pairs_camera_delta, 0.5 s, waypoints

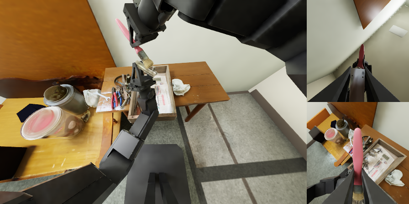R -61 -195 282, -55 11 83, 64 -58 51, 17. L -60 -144 335, -20 -87 -45, -64 47 -61, 30. Base. Camera 574, -1 -51 -86

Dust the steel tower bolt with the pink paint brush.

R: position x=-1 y=+1 z=+2 rotation rx=+0.1 ry=+0.1 rz=+0.1 grip=-17 | L: position x=+0 y=+0 z=+1 rotation rx=-0.2 ry=-0.1 rz=+0.0 grip=-30 | base forward=+0 left=+0 turn_left=+0.0
